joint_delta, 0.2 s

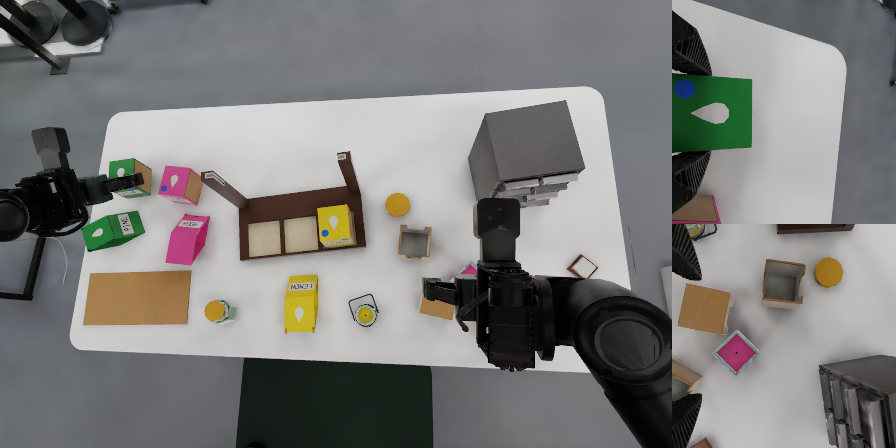R joints -26 -71 23 -115 -145 57 -78, 380 -315 168, 25 0 -97, 0 -100 0, 95. L joints 80 133 43 -67 130 20 14, 608 427 58, 50 6 -86, 13 -99 0, 62. Camera 305 -201 861, 24 16 -96, 4 -99 -15

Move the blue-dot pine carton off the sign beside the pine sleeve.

L511505500509500496496493
